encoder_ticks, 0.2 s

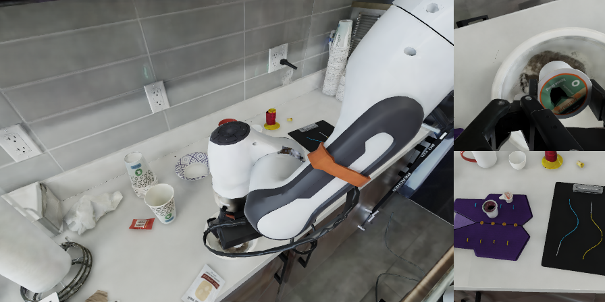R joints 25 21 14 -127 -12 147 60, 423 351 71, 0 -1 -100, 22 98 -1, 49. Camera 159 500 631, 67 -35 -65, -51 -86 -6
2330,2285,2210,601,1915,3724,2733,49

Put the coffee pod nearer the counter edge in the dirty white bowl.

2334,2306,2206,609,1908,3737,2738,9
